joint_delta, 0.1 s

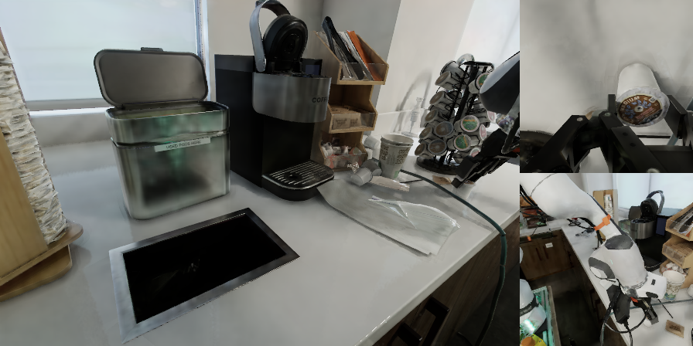R joints -12 9 -20 -140 36 166 -52, 457 -320 43, 33 -10 -94, 25 97 -2, 49. Camera 276 484 329, 74 -53 -42, -56 -82 4

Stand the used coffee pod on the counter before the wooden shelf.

R500503501498501501499466
